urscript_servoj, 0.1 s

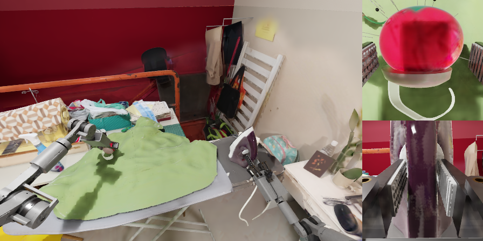R joints -81 82 74 -37 18 -70 17, 635 -338 90, 88 36 31, 38 -93 -1, 29. L joints 37 89 -86 -49 -15 68 -14, 753 398 49, 49 -5 -87, -10 -99 0, 79. Torso joints 206. Base. Camera 55 -2 724, 82 0 -58, -1 -100 -1
servoj([-1.4121, 1.4393, 1.2833, -0.6472, 0.3069, -1.2180, 0.2943]) # right
rq_move(162) # right
servoj([0.6425, 1.5547, -1.5074, -0.8538, -0.2630, 1.1839, -0.2415]) # left
rq_move(6) # left
set_torso([0.206])
set_base([0.000, 0.000, 0.0000])

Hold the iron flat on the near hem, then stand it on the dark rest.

servoj([-1.4248, 1.4239, 1.2727, -0.7161, 0.3196, -1.1482, 0.2830]) # right
rq_move(255) # right
servoj([0.6457, 1.5423, -1.5076, -0.9420, -0.2695, 1.2587, -0.2501]) # left
rq_move(1) # left
set_base([0.000, 0.000, -0.0012])
